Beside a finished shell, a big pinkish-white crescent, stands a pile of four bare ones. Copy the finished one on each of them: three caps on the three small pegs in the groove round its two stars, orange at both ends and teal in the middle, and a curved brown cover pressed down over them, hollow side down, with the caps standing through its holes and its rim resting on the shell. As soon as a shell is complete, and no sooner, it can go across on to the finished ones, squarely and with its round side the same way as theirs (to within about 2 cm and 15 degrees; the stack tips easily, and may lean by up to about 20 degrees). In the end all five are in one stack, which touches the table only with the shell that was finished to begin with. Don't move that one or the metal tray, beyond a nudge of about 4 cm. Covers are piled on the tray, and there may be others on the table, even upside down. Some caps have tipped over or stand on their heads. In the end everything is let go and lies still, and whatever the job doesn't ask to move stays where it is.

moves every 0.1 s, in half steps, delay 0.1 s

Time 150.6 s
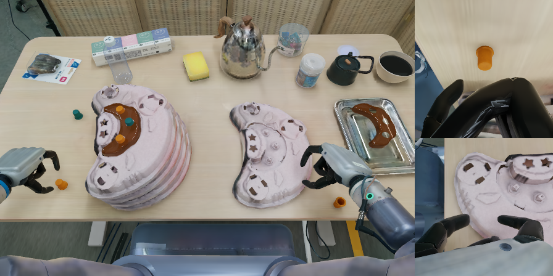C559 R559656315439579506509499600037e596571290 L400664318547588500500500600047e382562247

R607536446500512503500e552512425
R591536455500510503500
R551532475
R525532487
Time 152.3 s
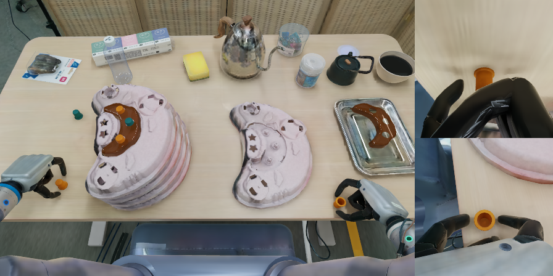C559 R580674304437577511517500598037e602583271 L400673318547588500500500600047e384570249

hold
hold
R498500501500500500460 L500498500500500500460
R500500500500500500460 L500498500500500500460
R500500500500500500487 L500500500500500500487
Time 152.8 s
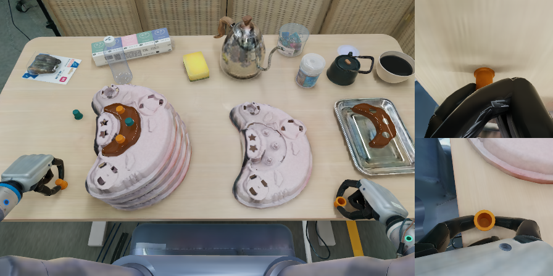C559 R580674304437577511517500598017e602583271 L400673318547588500500500600017e385570249

R498500501500500500486 L497500500500500500488
R500500500500500500486 L498500501500500500488
L500500500500500500488
hold
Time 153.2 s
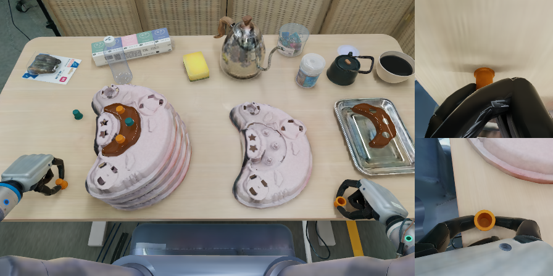C559 R580674304437577511518500598017e602582272 L400673318547588500500500600017e384569249

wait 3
R500480500499502496490 L499478498
R503462500498504494490 L499458498
R520456510493518470490 L498418501
R535464514487530445490 L501386502
R526476515480538443490 L521378519500502500490
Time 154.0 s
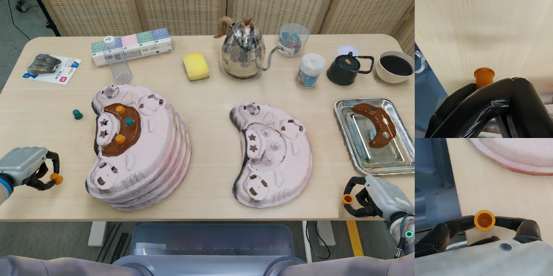C559 R584668305454588512525500597017e602579276 L401661318547588500501500600017e382559249

R526494515476540441490 L541386529498504501490
R519502516473538443490 L569398544500508500490
R519504516470536445490 L579412551501508502490
R523506518468536449490e423534537 L599432557500510500490
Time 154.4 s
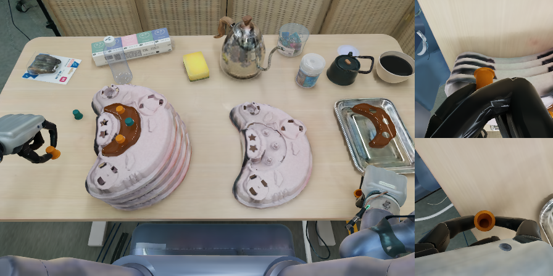C559 R592667307501600499550501587017e592583285 L411638325545589497506500600017e383539254

R523508518466536450490e415530533 L607444561500510500490
R519518516472530461490 L615466559500512500490
R512528513477524472490 L617484558501512502490
R508532507487514485490 L625500552500514500490
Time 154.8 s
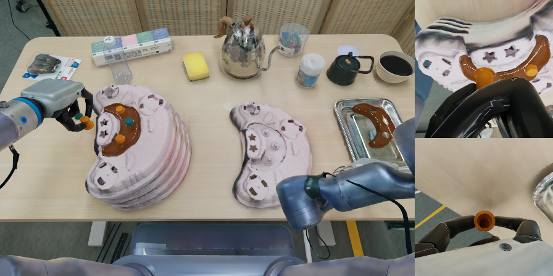C559 R598670309530591471568500574017e577589291 L433628337542591494516499599017e388535272

R501530504496506495490 L628504550500514500490
R499518498 L627506548501514502490
R500504500 L629504544501516502490
L632504537501516502490
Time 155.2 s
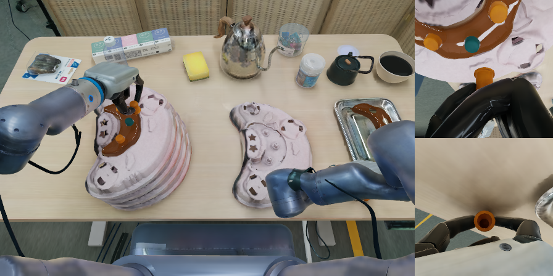C559 R598675310533588467571500570017e570593291 L459629348539592491526498596017e401541293

L632504535502516503490
L636506527501518504490
Re492494509 L635504522500518503490
Re490494510 L638506513501518502490
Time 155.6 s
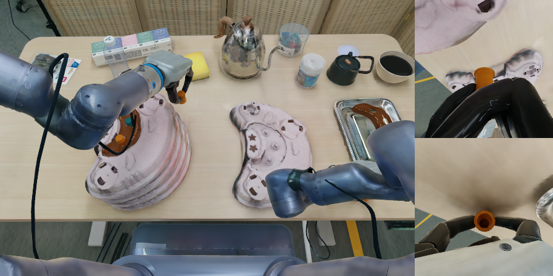C559 R598675310533588466571500570017e570592291 L485629356535593488538497592017e421545307

L639506507501520502490
L639512497500520503490
L637514494502520503490
L631538483501520502490
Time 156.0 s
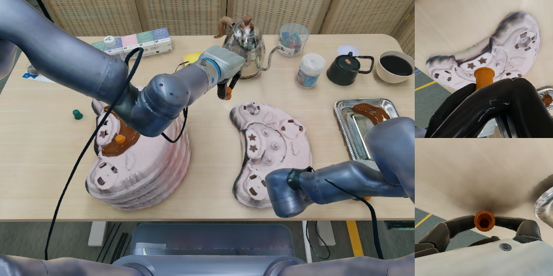C559 R598675310533588466571500571017e569592292 L513631358531594486550496587017e442549311

L625558478500518503490
L603584474501516504490
L585600474501514502490
L546602481500510503490
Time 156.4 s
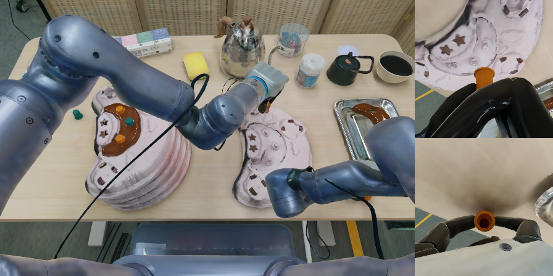C559 R598675310533588466571500570017e569592292 L536644356527595484559496581017e460560309

L521592487498506501490
L505566494
L500544493
Re492496506 L500520497
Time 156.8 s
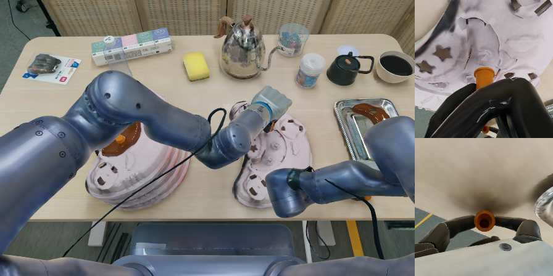C559 R598675310533588466571500570017e569591292 L540660354526595483562497579017e467573304

Re492496506 L499508498e508498497
L500502497e509494498
hold
hold
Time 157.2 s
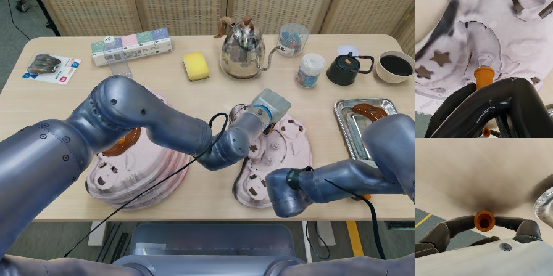C559 R598675310533588467571500571017e568591293 L540661354526595483562497578017e468573303

hold
hold
hold
hold
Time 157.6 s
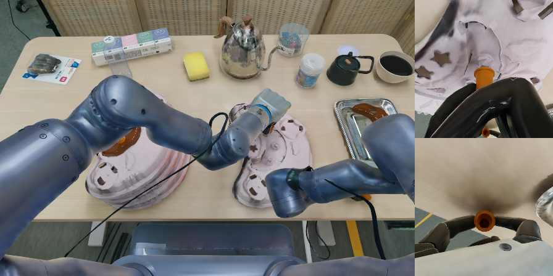C559 R598675310533588466571500570017e568591293 L540661354526595483562497578017e468573303

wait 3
R500500500500500500530 L500504500
R500500500500500500530 L498506501
R500500500500500500519 L497508502
R500500500500500500505 L497508502
R500480500505500504500 L497508502
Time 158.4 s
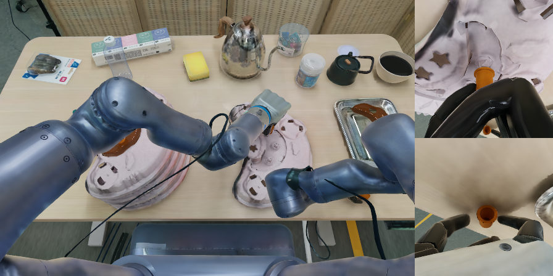C559 R598675310533588466571500570037e569590293 L540662354526595483562497578017e468574302

R500462500508500507500 L497506502
R508454494527500527500 L497506502
R512458489547500547500 L497506502
R522464476553500555500 L497506502e510494497
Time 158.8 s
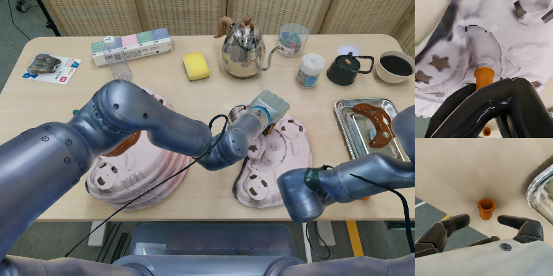C559 R597668311518597483571499570037e580584293 L540663354526595483562497578017e468574302

R521476477557500560500 L498504501e512492499
R520484473557498560500e603462410
R520486470558498559500e583474397
R518500470547498550500
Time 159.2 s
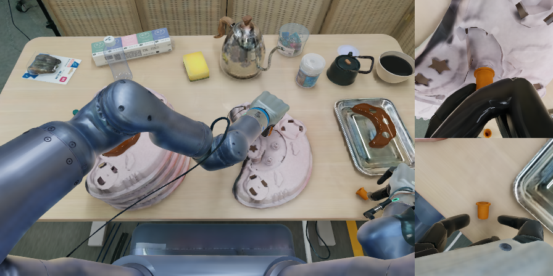C559 R600662309473592529572499570037e602576278 L540664354526595483562497578017e470574302

R520512473540498540500
R512520486524498522500
R506530488506498505500
R496518498
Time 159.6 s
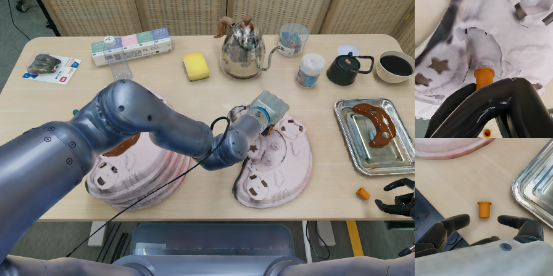C559 R603664306452573549571499570037e609577264 L540664354526595483562497578017e470574302

R498508497
hold
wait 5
R491504512 L500500500500500500524
R482510523 L500500500500500500524
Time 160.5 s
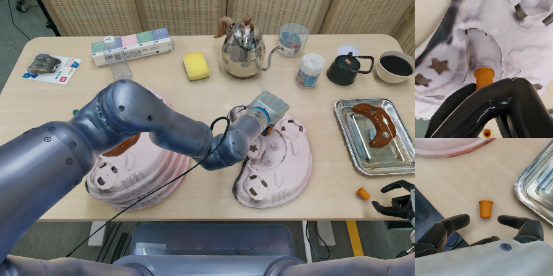C559 R602666306452572549571500570037e608580263 L540664354526595483562497578017e470574302

R479530525 L500500500500500500515
R483548520 L500500500500500500505
R490542510 L500478500
R494528505 L500458500
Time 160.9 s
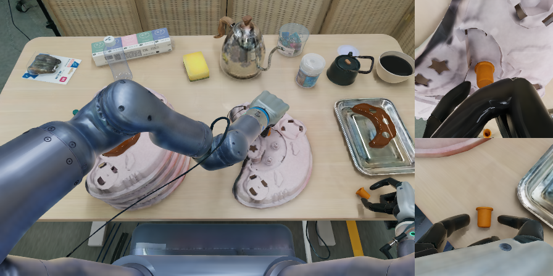C559 R599673309452572549571500570037e605584264 L539663354526595483562497578030e469572303

R498512501 L491418504502498499500
R499504498 L480388503499496498500
L445386513500486497500e458392531
L416400517500480497500e445402523
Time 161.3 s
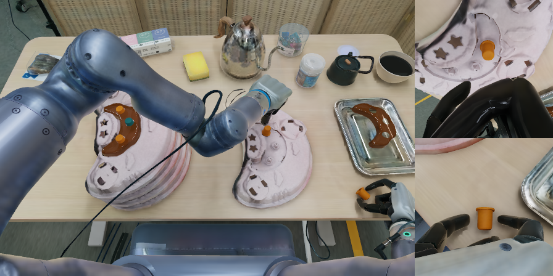C559 R599675310451572549571500570037e603586264 L536646354527595483560497580031e464558308

L389430517497478500500
L377448518498474497500
L369476517498472497500
L366494517498474497500
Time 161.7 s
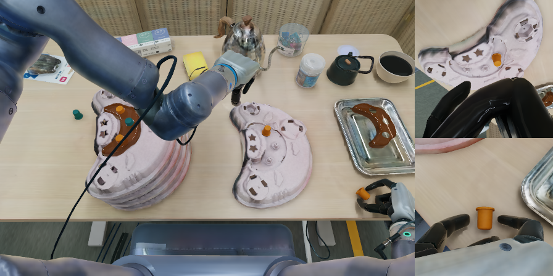C559 R599675310451572549571500570037e603586264 L514632357532594486546497588031e450543311

L364502518499474498500
L365502519499474498500
L366504517498474497500
L366504517499474496500
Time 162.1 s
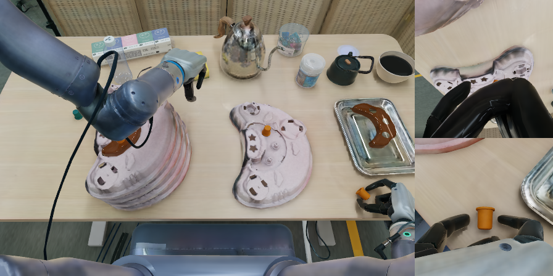C559 R599675310451572549571500570037e603586264 L486632361537593491528498596031e433541310

L367506515500474497500
L367506515499474498500
L368506513498474497500
L368506513499476496500
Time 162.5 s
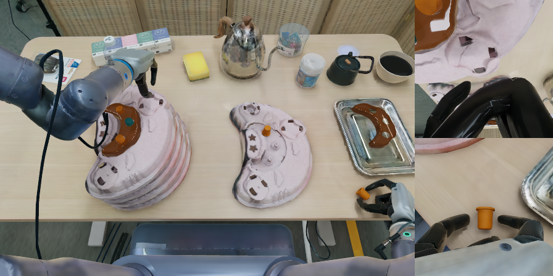C559 R599675310451572549571500570037e603586264 L459633364540591498509499600031e417540305

L366506514499476496500
L365506515500474497500
L367512515500474497500
L371518513498476497500
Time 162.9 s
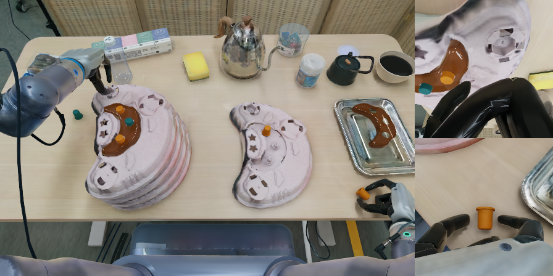C559 R599675310451572549571500570037e603586264 L431634368543590506489499599031e405539297

L374536511498476497500
L379552512500478497500
L402580505499482496500
L418596503498484497500
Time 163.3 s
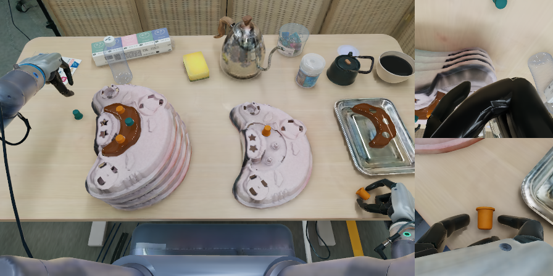C559 R599675310451572549571500570037e603586264 L405642371544589514472499596031e399545292

L457600499499492498500
L488594497
L506568495
L504544495
